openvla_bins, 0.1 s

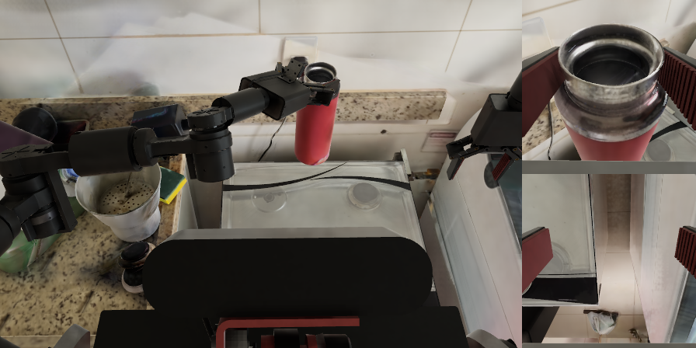R 444 6 986, -1 60 80, 100 2 0, 86. L 123 -200 971, 57 -33 75, 78 50 -38, 66. Camera 941, -2 -63 -78

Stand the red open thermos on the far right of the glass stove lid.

128 128 128 128 128 128 255 146 136 130 128 130 131 75
